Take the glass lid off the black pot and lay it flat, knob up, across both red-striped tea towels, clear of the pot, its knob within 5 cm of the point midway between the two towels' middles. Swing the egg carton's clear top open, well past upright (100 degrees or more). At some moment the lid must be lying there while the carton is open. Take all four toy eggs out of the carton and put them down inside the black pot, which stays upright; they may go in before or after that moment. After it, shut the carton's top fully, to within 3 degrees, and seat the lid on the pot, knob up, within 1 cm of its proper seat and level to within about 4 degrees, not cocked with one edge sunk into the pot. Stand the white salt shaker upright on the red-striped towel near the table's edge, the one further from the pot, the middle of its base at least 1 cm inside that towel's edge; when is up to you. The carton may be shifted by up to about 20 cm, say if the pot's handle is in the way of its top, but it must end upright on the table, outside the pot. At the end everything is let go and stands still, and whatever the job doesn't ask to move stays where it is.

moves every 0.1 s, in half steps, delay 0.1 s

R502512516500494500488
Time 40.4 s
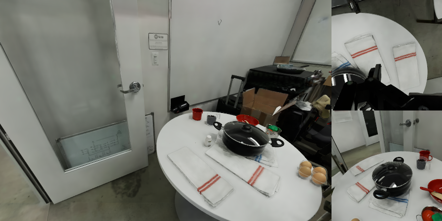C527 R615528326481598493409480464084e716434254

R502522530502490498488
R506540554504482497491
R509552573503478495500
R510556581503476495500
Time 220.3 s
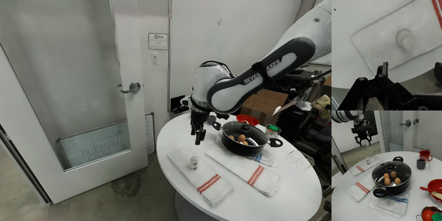C527 R539605378499600501510501400066e627480324

R500506500
R494502503
R494500503
R494502503
R494502503
R494500503
R494502503
R494502503
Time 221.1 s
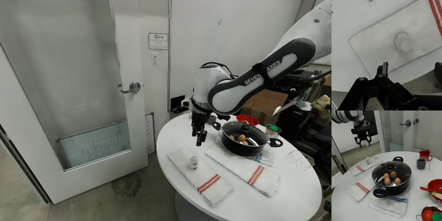C527 R540606377500600500510500400066e627480324

R496502503
R496504503
R498504502
hold
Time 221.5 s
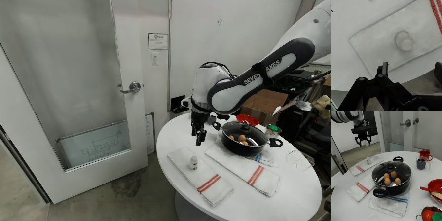C527 R539606377500600500510500400066e627480324

hold
hold
hold
hold
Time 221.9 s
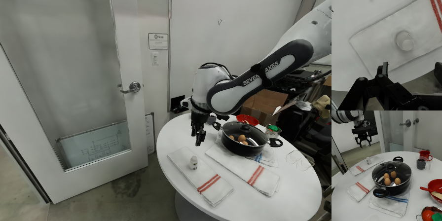C527 R539607377500600500509500400066e627481325

hold
hold
hold
hold
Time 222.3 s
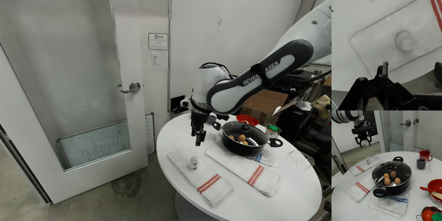C527 R539606377500600500509500400066e627481325

hold
hold
hold
hold
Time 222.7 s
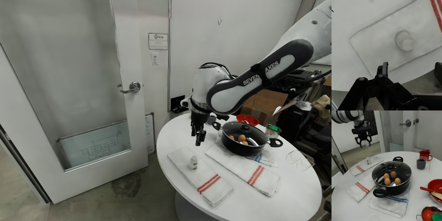C527 R539606377500600500509500400066e627481325

hold
hold
hold
hold
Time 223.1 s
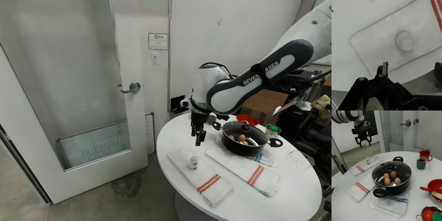C527 R539606377500600500509500400066e627481325

done
